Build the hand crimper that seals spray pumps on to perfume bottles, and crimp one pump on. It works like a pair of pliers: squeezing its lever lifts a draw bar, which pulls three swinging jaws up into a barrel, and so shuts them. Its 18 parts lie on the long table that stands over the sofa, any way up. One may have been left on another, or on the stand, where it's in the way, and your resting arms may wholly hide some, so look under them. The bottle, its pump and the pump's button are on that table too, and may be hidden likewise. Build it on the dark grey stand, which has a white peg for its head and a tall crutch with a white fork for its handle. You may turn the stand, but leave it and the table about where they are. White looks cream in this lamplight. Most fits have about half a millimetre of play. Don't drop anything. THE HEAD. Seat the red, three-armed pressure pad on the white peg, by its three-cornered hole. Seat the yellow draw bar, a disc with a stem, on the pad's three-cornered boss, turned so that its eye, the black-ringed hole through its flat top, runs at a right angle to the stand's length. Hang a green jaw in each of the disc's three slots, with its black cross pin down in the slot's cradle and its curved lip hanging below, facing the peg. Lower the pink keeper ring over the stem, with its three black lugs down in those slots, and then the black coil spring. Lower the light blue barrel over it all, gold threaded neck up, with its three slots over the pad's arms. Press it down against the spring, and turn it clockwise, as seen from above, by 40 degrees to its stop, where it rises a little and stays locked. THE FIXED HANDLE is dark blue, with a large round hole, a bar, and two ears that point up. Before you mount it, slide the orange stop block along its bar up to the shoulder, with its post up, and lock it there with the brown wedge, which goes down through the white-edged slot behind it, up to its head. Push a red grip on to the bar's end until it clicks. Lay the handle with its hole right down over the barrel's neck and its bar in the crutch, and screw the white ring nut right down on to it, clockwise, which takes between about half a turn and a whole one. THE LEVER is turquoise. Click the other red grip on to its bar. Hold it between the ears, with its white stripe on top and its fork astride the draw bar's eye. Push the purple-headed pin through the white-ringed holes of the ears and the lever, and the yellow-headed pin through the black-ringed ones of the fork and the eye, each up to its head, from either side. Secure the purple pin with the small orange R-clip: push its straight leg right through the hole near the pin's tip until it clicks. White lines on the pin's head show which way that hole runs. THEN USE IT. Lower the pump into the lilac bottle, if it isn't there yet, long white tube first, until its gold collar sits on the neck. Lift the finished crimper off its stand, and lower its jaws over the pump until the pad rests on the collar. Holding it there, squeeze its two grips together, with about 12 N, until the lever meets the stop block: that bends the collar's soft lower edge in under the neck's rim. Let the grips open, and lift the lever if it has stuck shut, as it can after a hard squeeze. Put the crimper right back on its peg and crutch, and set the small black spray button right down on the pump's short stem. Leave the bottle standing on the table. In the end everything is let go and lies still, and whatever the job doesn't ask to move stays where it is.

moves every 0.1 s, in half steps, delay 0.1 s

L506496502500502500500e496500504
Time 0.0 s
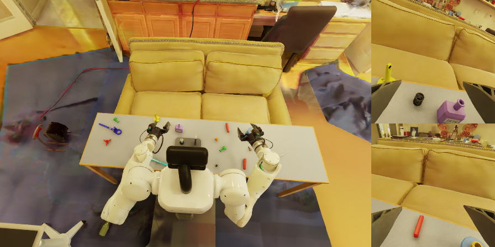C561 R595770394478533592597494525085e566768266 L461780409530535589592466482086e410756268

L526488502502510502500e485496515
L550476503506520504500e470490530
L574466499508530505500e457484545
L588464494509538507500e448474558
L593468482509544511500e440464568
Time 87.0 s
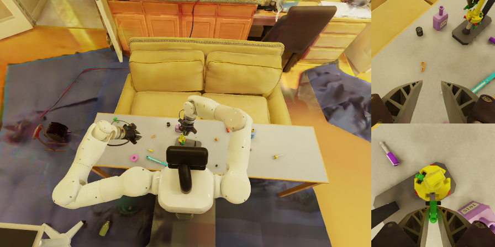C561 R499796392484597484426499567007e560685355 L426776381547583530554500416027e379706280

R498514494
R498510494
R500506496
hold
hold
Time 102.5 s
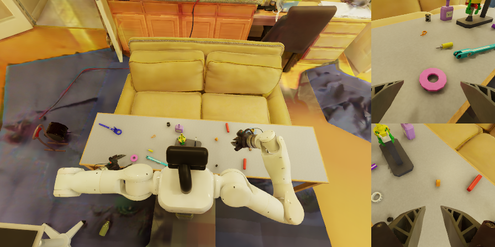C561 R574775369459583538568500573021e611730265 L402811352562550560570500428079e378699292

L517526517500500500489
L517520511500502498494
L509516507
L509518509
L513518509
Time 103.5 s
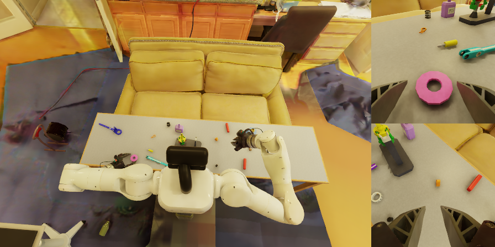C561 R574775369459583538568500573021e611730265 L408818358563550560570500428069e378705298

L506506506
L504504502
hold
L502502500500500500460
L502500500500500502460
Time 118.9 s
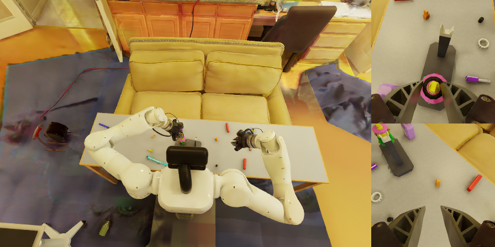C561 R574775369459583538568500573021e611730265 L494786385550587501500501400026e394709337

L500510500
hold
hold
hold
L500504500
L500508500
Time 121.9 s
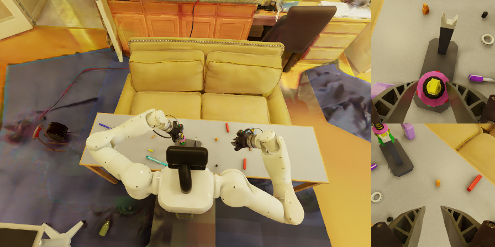C561 R574775369459583538568500573021e611730265 L494792385550587501500501400039e394711336

R538520526512528467540 L470448500
R544526529515534461540 L444446502502486500500
R550530533517538459531 L424456495502474500500
R569544538510534473518e547390521 L401470485502464498500
R604558557508538475506e543416549 L389472483504456496500
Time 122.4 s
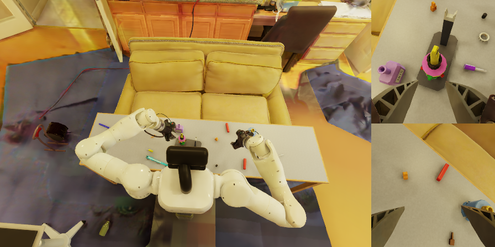C561 R584780377492583555581473553081e611726263 L479782384549587507514501401039e386706324

R627562568501534492500e536436564 L380480478502454494500
R635556569496526506500e529446568 L384480478502456494500
R625548564489512521500 L401484483502462494500
R604552555482500535500 L419486483501468492500
R595556546482498533500 L457494489500482496500
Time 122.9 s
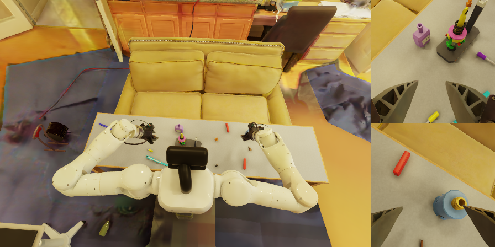C561 R609792394494584553590482540084e618709278 L450777380547583528551501414039e378699292

R580566531482496527500 L490500497
R551548507487496513500 L506500498
R532520494
R506504496
hold
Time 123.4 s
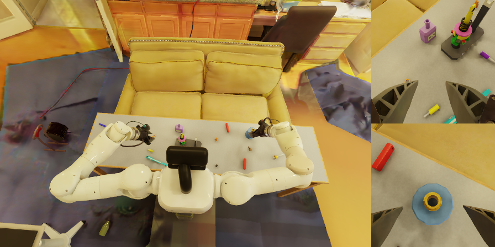C561 R622802399478587545590500543084e618698301 L447776379546583531555500417039e378698286

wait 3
R497516508500500500496
R493528515
R495530510
R499522508
R499518508
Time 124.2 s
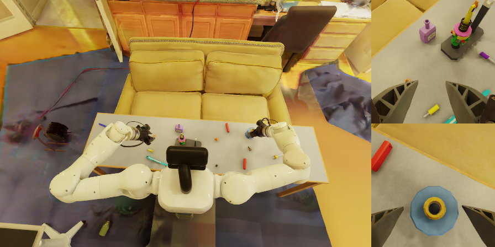C561 R620806402478587545590501543081e617698305 L447776379546583531555500416039e378698286

R499514508
R498512506
R501512508
R499512508
R498512506
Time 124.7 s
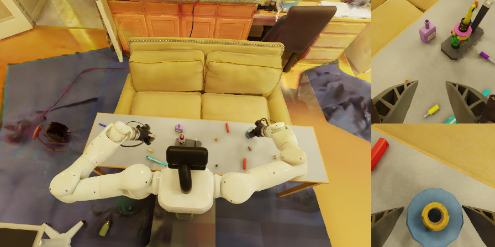C561 R619810403478587545590501543081e616699309 L447776379546583531555500416039e378698286

R500506504
R502502504
hold
R500500502500500500460
R500498502500502500460
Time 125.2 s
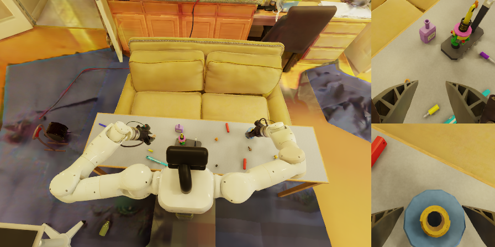C561 R619811404478587545590501543067e615699311 L447776379546583531555500416039e378698286

R500498502502502500460
R500498500502500500460
R500500500500500500460
R500500500500500500460
hold
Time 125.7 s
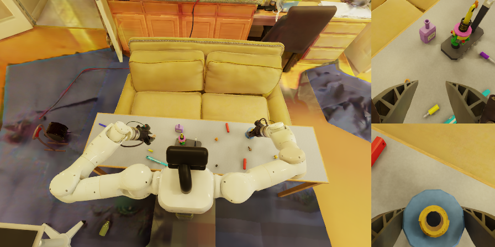C561 R619811404478587545590500543062e616699310 L447776379546583531555500416039e378698286

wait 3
R492472499500498498490 L472500502
R484446497498494498490 L444500504
R438440498498480496490 L411500512
R397450491496466494490 L397500513
R371454487496458494490 L403500512
R371452485495456492490 L418500509
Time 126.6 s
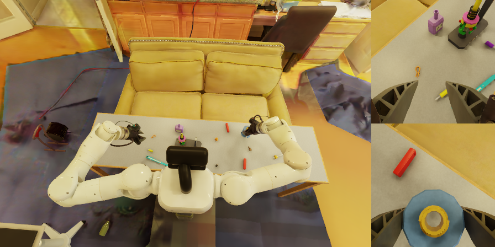C561 R602799401475589537579497561062e616693307 L428776381547583530554500416039e379697282

R367452483494454494490 L456500505
R367452483494454494490 L482500503
R371454483496456496490
R371454483496456496490
R373454482496454498490
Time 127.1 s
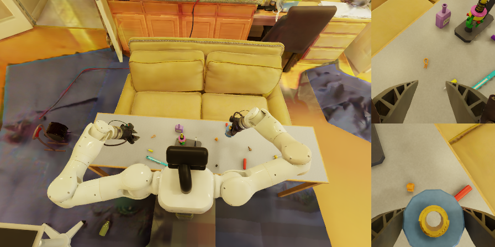C561 R569788396467592520549499587062e612685313 L422776381547583531555500417039e379696281

R371452483498454500490
R375454482498454500490
R372454480498454502490
R372454480498456504490
R372456478498454504490
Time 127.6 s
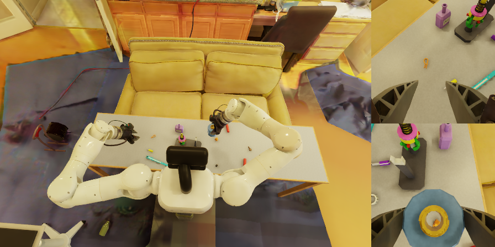C561 R536775391461592502509501600062e601676327 L422776381547583531555500416039e379696281

R373456482498454506490
R373456484499456508490
R375456484501458510490
R375454484501458510490
R393468485499464508490
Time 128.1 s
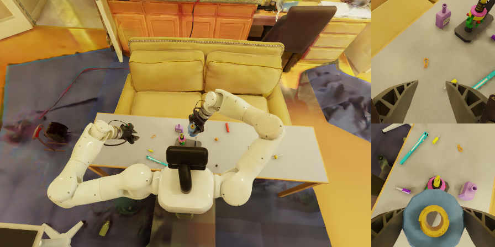C561 R506765386458590486472501596062e586673339 L422776381547583531555500416039e379696281

R409482490501470508490
R452518495500484506490
R484544499
R500534500
R498510498
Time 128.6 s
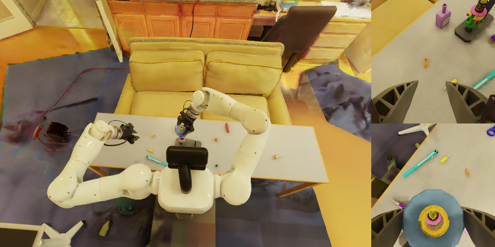C561 R492766384456587479456499590062e576675346 L422776381547583531555500416039e379696281

hold
hold
R496518502
R496534504
R500550502
R502556500
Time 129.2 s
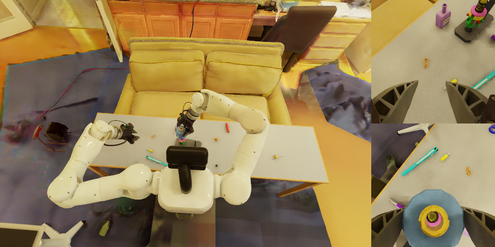C561 R491771384456587479455499590062e575677348 L422776381547583531555500416039e379696281

R502536498
R500530498
R498534502
R502538498
R502522500
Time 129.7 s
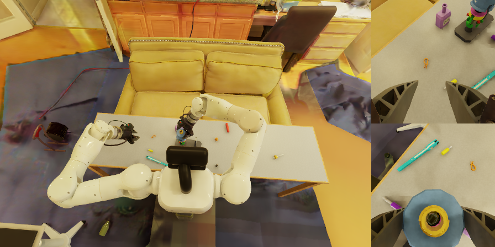C561 R491782384456587479455499590062e574682350 L422776381547583531555500416039e379696281

R500516500
R500518502
R500520500
R500518500
R500516500
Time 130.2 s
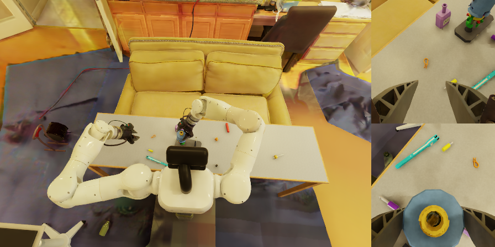C561 R491786384456587479456499590062e574684351 L422776381547583531555500416039e379696281

R502514500
R502514500
R500512500
R500506500
hold
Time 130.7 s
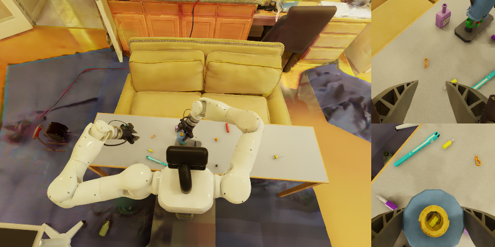C561 R491789384456587479456499590062e573686351 L422776381547583531555500416039e379696281

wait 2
R502508500
R502512500
R502514500
R500514500
R500516500
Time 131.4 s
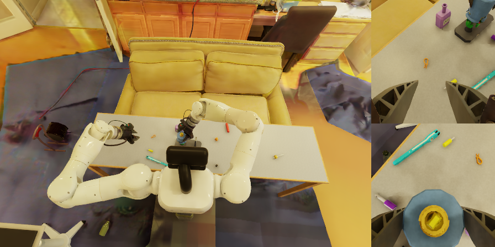C561 R491791384456587479456499590062e573687351 L422776381547583531555500416039e379696281

R500514500
R500514500
R500514500
R500514500
R500514500
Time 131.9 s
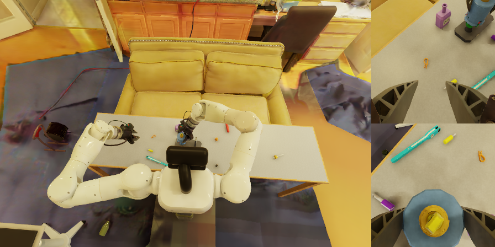C561 R491794384456587479455499590062e572689352 L422776381547583531555500416039e379696281

R500512502
R500508500
R502506500
R502504500
R502504500
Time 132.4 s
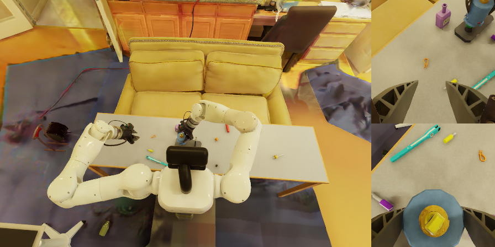C561 R491795385456587479455499589062e573690352 L422776381547583531555500416039e379696281

R502506500
R502506500
R502504500
R502504500
R502506500
R502506500
R502506500
R502506500
R502512500
R502514500
R500512500500514500490
R500508502500528500490
R500504500500532498490
R500502500500532498490
R502502500502532500490
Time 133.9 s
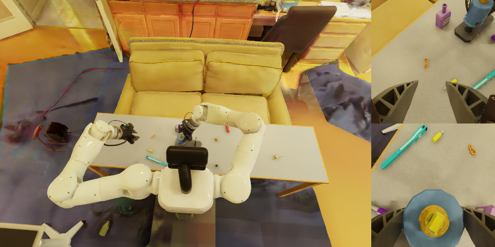C561 R491795385453587488476500597062e578689350 L422776381547583531555500416039e379696281

R502502500502532500490
R500502500500532500490
R500502500500532500490
R500504500500530500490
R500506500500530500490
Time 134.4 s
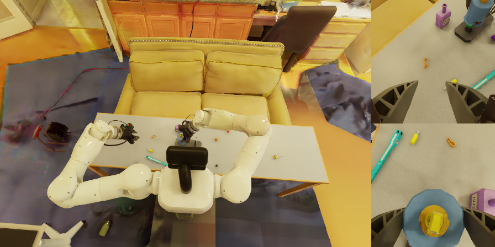C561 R491795385451587503506500600062e584691347 L422776381547583531555500416039e379696281

R502506500502532500490
R502504500502532500490
R502504500500530500490
R500504500500530500490
R500502500500518500490
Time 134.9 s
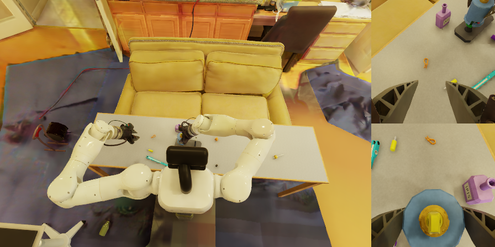C561 R491795386454587516532500595062e588694345 L422776381547583531555500416039e379696281

R500500500500500500490
R500500500500500500490
hold
hold
hold
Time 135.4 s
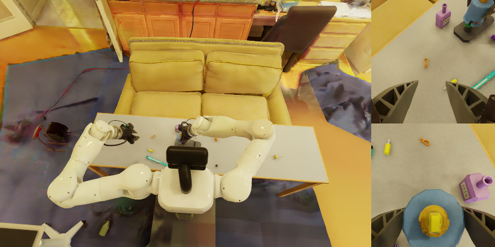C561 R490795386454587518536499593062e589695344 L422776381547583531555500416039e379696281

hold
R500502500500500500515
R500502500500500500515
R500500498500500500512
R500500500
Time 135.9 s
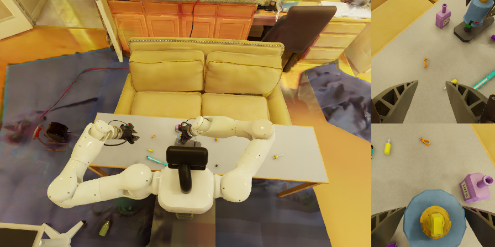C561 R491795386454587518536499593074e589695344 L422776381547583531555500416039e379696281

hold
hold
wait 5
R516472493 L481514513494476504518
R529446488 L460526525487452509518
R539434489 L454534527485442511509
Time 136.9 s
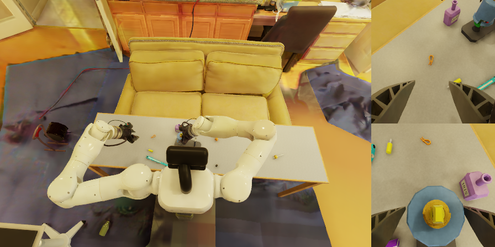C561 R493792385454587518536499593075e592694342 L418778383540585534566499425052e379697282

R543436487500502500500 L454534531487440513500
R575458483502510502500 L452536529489438513500
R603476479502516502500 L452534529493438513500
R622490470500518502500e577498387 L448536528495436512500
R622488472500516502500e570508373 L448538530497434512500
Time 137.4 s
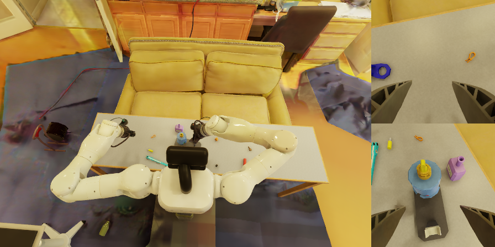C561 R512781381455586523543499590075e607691324 L405787392509591540596502473057e378700288

R624492472500518502500 L442540532501428512500e500506560
R625490474502520504500 L436542530505426512500
R622490472502520506500 L438542526507430512500
R621488474500518506500 L442540526511434511500
R621488474500518506500 L446540526515436513500
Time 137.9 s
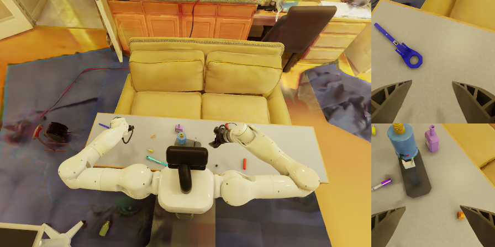C561 R546778374457585531557499582075e619702288 L390796401475588540593510536057e379703304

R627486480502522506500 L445542524517438513500
R611488485502520506500 L446540526521440513500
R595490486502516504500 L440540526525440512500
R554494492502508502500 L443538524525444512500
R518498499 L445536520523446513500
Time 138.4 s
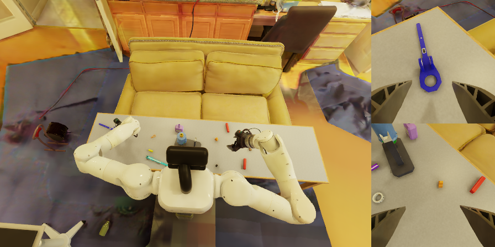C561 R572776369459583538568500574075e615716264 L376805410445576534557505582057e385711322

L469520510513470507500
L486506499502492504500e506516504
L494500498e500510496
hold
hold
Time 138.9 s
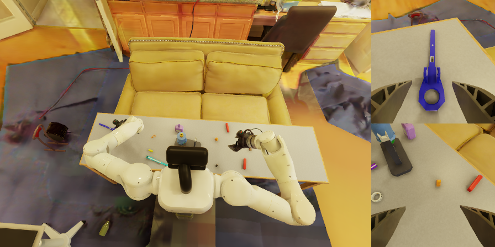C561 R573776369459583538568500573075e614717263 L371808412435570529541500591057e390716328

hold
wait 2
L490512503500500500489
L480522507500500500489
L476526506498498500494
L480520503
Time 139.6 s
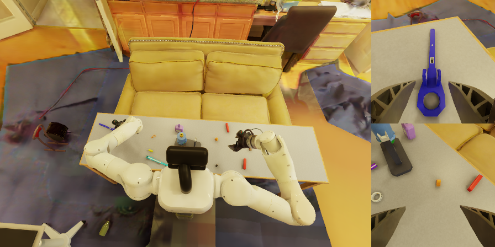C561 R573776369459583538568500573075e614717263 L368811413435571529541500591047e390717329

L486516503
L488514503
L490512503
L490512501
L490512503
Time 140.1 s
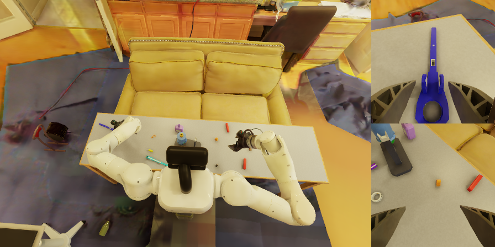C561 R573776369459583538568500573075e614717263 L365815414435570528540500592046e392719330

L490512503
L494508500
L498504498
L500502500500500500460
L500502500500500500460
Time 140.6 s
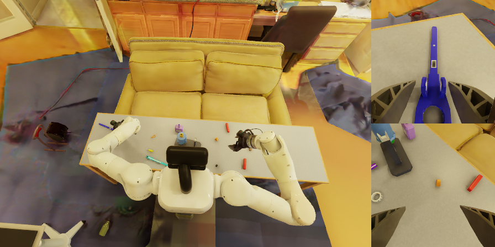C561 R573776369459583538568500573075e614717263 L363816414435570528540501592039e392720331

L502502500500500500469
L502502500500500500475
L502502500500500500475
L502502500500500500475
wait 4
R491518511492522499475 L502470500
R479534521486544495475 L502440500
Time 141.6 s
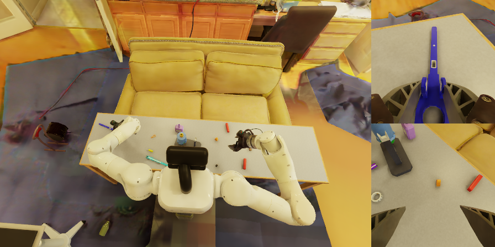C561 R574777370463584540574501567065e615716265 L364815413435571527540502592027e391719330

R464544524486550495486 L500416506
R462546525486554495500 L503412508
R468560524482568493500e529420606 L503446508
R465574520479580491500e524394653 L503480508
R469590514475594490500e509376698
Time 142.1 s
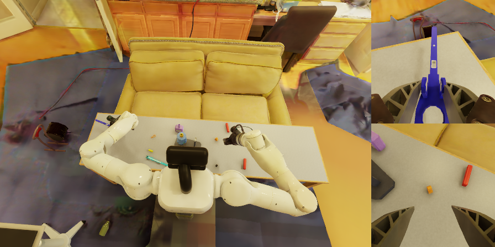C561 R565782381476584548592504538051e617709280 L363800414435571528540501592027e388713327

R474606502471606488500e482374740
R487618487469610484500e449396756
R495616478473606482500e416438748
R485600487485598485500e396486719
R470584500495588488500e386522684
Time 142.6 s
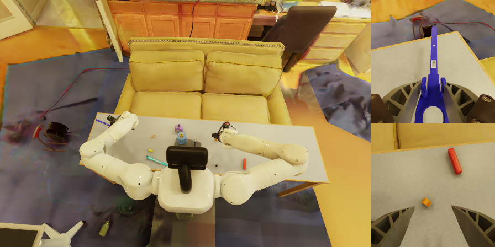C561 R560799388513589545595502468051e610695318 L364800414435571528540500592027e388713327

R460570509501572492500e387544644
R461554519508556493500e400548601
R481528513506530496500
R492510503
hold
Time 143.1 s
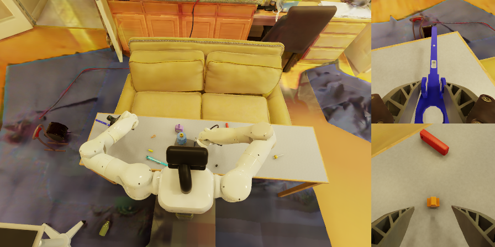C561 R553810390534586538574501433051e591701343 L364800414435571528540500592027e388713327

hold
hold
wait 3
R506514506498498500488
R511526509498498500488
R511528509500500500493
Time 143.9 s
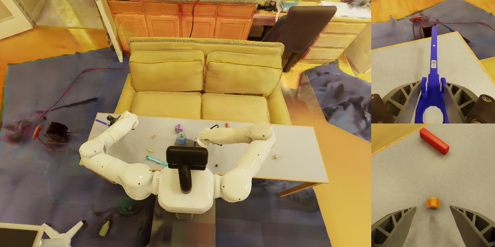C561 R554812391534587537574500433040e591702343 L364800414435571528540500592027e388713327

R509522507
R507518508
R504516506
R504514504
R504512506
